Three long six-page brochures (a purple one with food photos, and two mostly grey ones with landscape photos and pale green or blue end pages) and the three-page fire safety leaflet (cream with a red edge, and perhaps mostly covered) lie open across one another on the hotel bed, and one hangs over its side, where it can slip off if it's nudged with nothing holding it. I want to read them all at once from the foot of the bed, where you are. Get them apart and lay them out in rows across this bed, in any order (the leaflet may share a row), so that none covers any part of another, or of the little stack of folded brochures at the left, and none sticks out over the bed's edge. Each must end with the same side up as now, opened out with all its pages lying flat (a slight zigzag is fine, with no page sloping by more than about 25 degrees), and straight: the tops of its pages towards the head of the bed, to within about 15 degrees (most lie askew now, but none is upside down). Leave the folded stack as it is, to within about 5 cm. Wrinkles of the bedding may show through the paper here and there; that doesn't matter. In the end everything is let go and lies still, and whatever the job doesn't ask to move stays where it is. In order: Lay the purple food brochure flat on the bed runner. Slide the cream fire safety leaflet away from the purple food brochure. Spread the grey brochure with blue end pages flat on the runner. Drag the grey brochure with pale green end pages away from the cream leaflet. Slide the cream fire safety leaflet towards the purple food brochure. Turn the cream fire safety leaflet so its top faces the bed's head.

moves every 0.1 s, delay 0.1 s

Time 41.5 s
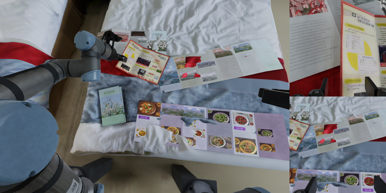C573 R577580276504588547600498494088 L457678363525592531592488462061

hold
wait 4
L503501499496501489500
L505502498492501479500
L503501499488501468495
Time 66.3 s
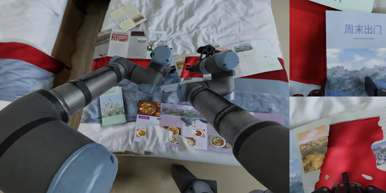C573 R561684346487592536598517492000 L520685338510597520597486519061

L508486501500500496500
L509481502502500490500
L510477502503500485500
L504480501506500471500
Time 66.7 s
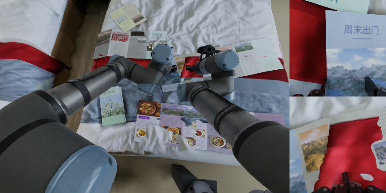C573 R561684346487592536598517492000 L522683338513597520597483519061

L497483498508500460500
L491490497509501452493
R500502500 L487495496510501449493
L492499496508501460489
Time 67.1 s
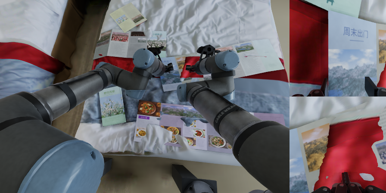C573 R561684346487593536598517492000 L522679339541588525587454518061

L499502497506501471489
L508501498504501483489
L515500500502500491492
R500501500 L514492500501500496485
